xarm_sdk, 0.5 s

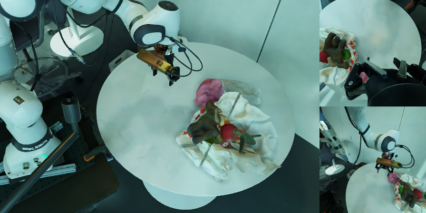R 555 15 228, -3 2 -100, -39 92 3, 88. Camera 172 -672 999, 30 56 -77, 88 -47 0
arm.set_servo_cartesian([554.5, 14.8, 228.0, 178.2, -1.1, -157.2])
arm.set_gripper_position(840)

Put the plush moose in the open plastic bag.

arm.set_servo_cartesian([543.1, 28.7, 228.7, 179.8, -0.2, -157.7])
arm.set_gripper_position(837)
